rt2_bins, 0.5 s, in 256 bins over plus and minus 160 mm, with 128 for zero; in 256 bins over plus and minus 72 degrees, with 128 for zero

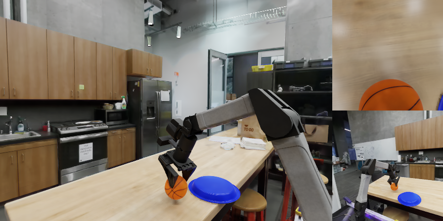R 441 -71 81, 44 -7 -89, -16 -99 0, 69. Camera 84 473 406, 61 -79 -7, -79 -62 2

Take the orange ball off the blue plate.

0 127 128 120 128 128 128 68
